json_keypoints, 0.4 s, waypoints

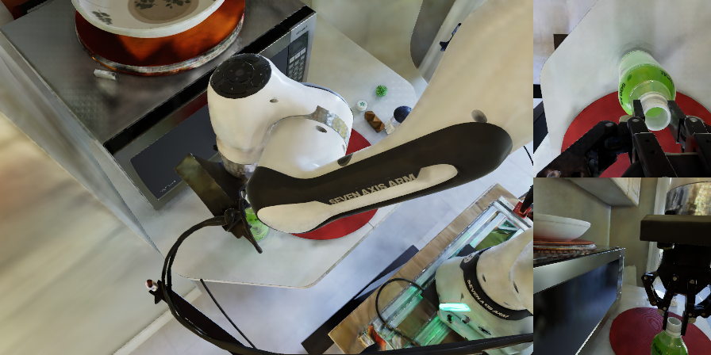R 416 257 199, 0 0 -100, 100 0 0, 27. Camera 191 410 826, 34 -29 -89, -64 -77 0
{"arm": {"points": [415.5, 257.0, 319.2, 392.2, 257.2, 199.1, 439.6, 257.1, 199.3]}}

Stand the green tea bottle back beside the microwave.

{"arm": {"points": [414.3, 256.6, 319.9, 379.7, 256.1, 199.8, 449.3, 256.3, 199.9]}}
